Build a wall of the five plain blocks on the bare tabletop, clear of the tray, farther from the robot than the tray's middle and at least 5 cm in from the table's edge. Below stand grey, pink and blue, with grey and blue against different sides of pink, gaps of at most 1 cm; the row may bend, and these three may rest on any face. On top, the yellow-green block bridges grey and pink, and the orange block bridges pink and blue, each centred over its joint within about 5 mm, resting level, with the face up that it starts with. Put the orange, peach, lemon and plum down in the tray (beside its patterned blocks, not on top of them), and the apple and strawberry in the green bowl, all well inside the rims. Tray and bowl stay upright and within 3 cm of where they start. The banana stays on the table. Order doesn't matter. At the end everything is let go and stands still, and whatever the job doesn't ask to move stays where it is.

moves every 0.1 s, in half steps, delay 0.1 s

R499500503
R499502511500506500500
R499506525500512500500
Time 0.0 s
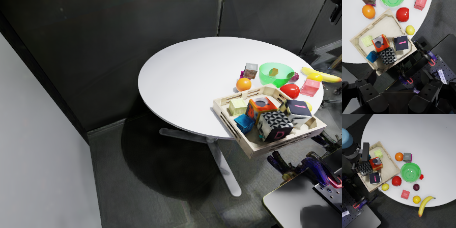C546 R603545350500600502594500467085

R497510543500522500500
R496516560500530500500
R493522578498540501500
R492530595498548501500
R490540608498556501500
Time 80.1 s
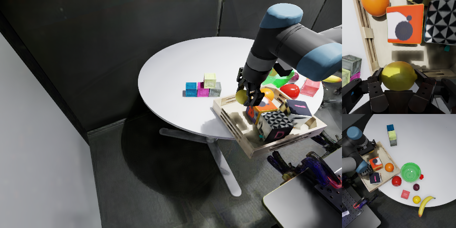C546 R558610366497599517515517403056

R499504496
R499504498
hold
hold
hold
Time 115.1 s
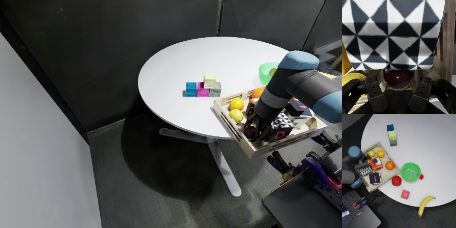C546 R564635344483599498506499400064

R499496503
R499496503
R499496503
R499496503
hold
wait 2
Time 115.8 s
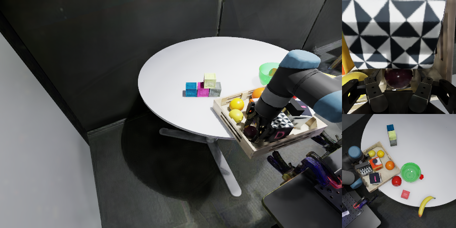C546 R564634344482598499506500400064

R501490502
R499462504
R498426507
R499392504
R500376500
R501388497
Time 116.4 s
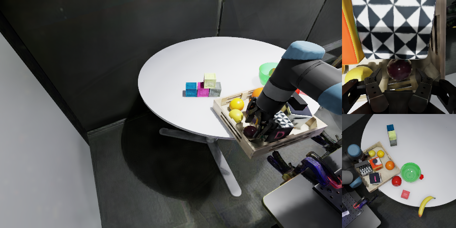C546 R564625344482598498506500400064

R501418496
R501448497
R500472500
R500486500
R499494503
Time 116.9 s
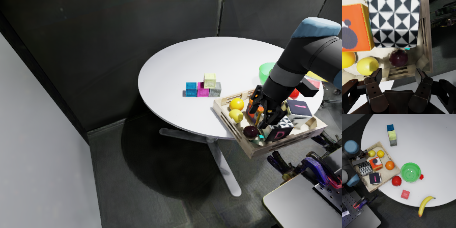C546 R564615344482598498506500400064

hold
hold
R500500508502498499500
R501498525499494498500
R506496553499488498500
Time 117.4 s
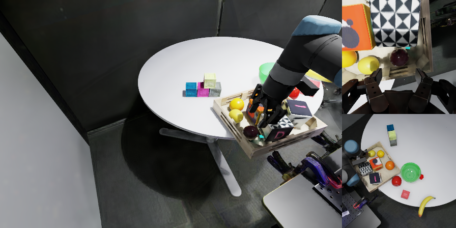C546 R564614344482598499507500400064

R511494589499482496500
R519492628497474497500
R529492663496468495500
R545492693494462495500
R562492720493456498500
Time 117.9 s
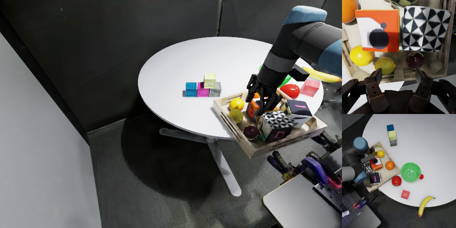C546 R566612362484599496519499402064

R582494736491452499500
R602498749490448501500
R586502691492458500500
R602506693490456503500
R619510694491454505500
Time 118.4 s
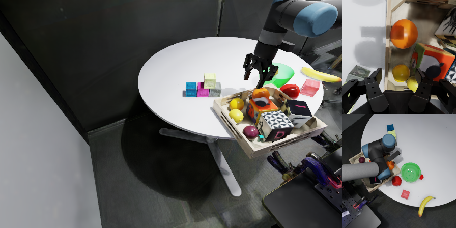C546 R578611396486598489542496409064

R643514703490450509500
R619514660492460507500
R635518657490460509500
R647520651491458511500
R664524650492456513500
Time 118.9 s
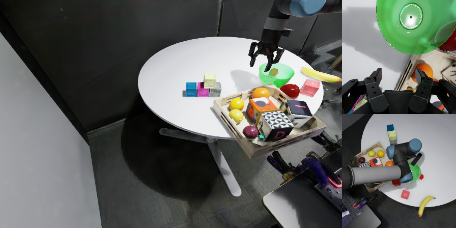C546 R599612425485597481563494423064

R675528645492454515500
R674530630493456517500
R664530610493460517500
R647530588495466516500
R621526565494472514500
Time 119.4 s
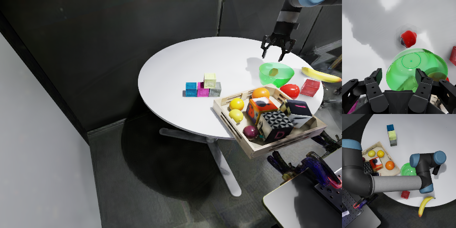C546 R624614444482595474579498439064

R589524544495480510500
R558520526495488506500
R533516513497492503500
R518514505
R509512501
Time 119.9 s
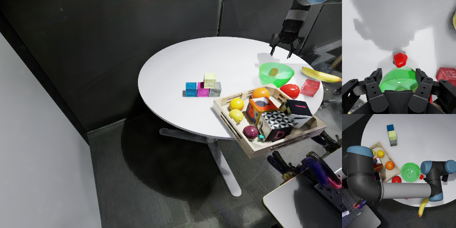C546 R632615449481594472583500444064

R506512498
R504512499
R503512497
R501510497
R500506500
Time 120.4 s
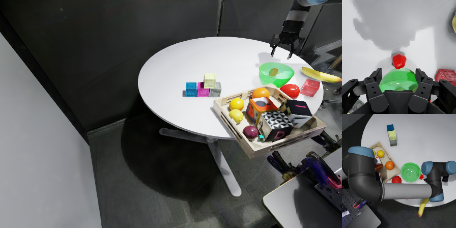C546 R633616448481594471583500445064

hold
hold
hold
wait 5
R491540490
R475616466
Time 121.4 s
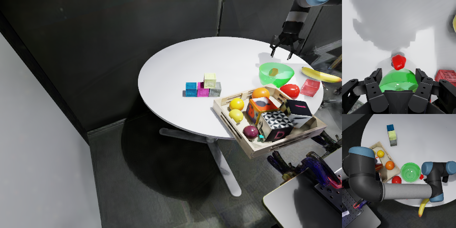C546 R633617449481594471583500445064

R468654451
R469638453
R476600463
R484560476
R489532485
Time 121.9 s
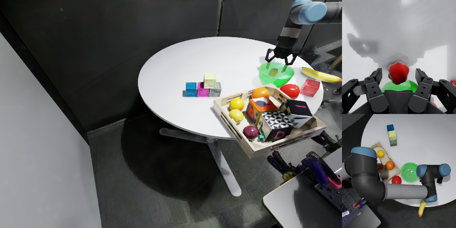C546 R630635444481594472583500445064

R493518490
R493512492
R494508494
R496504495
hold
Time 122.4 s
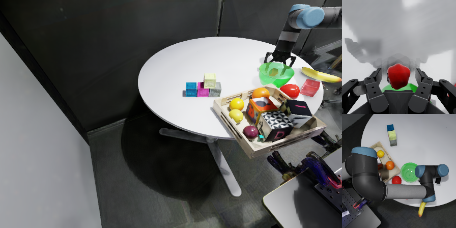C546 R629637442481594471583500445064

hold
hold
hold
hold
R501496502500500500460
R501494502500500500460
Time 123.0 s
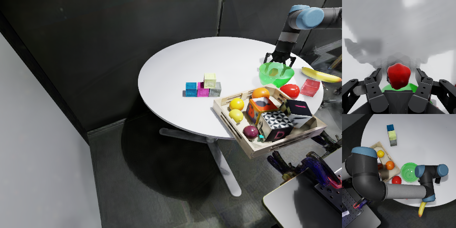C546 R629637442481594471583500445064

R501494502502500499460
R501496504
R501496504502500499460
R501496504502500499460
R501496502502500499460
